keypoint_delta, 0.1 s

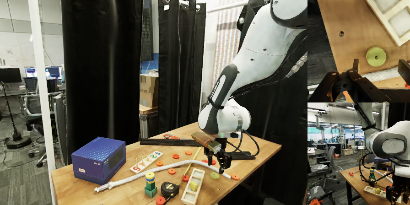R 274 482 666, -1 100 0, -42 0 91, 60. Camera 531, 0 25 97, 100 1 0

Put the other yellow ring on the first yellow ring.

R500531502500501506502500497
